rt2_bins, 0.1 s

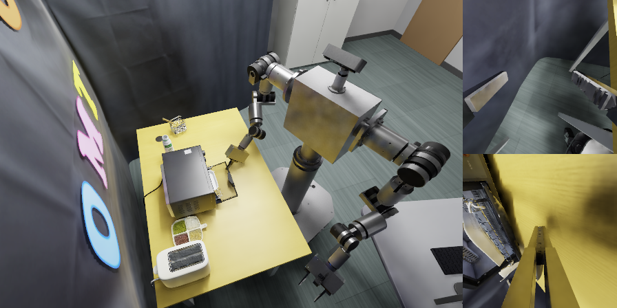R 350 -325 31, 73 3 -68, -66 27 -70, 0. L 501 445 72, 74 3 -67, 2 -100 -3, 78. Base. Camera 877 364 1283, -39 -48 -79, -78 63 0

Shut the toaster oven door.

0 127 128 138 129 129 129 254 128 128 128 128 128 128 1 128 128 128
